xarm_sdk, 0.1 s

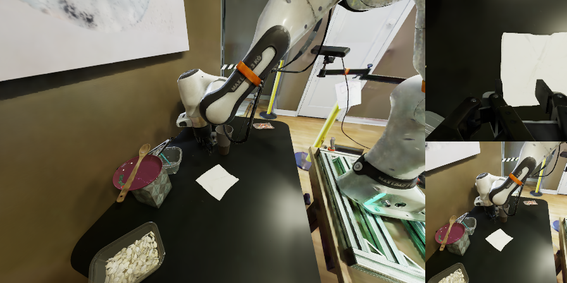R 603 48 152, -8 -14 -99, -89 47 0, 43. Camera 388 480 570, 32 -73 -60, -92 -38 -3
arm.set_servo_cartesian([602.8, 48.5, 151.6, 179.7, -9.2, -117.7])
arm.set_gripper_position(418)

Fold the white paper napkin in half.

arm.set_servo_cartesian([611.6, 47.3, 118.8, 179.9, -9.1, -117.6])
arm.set_gripper_position(419)
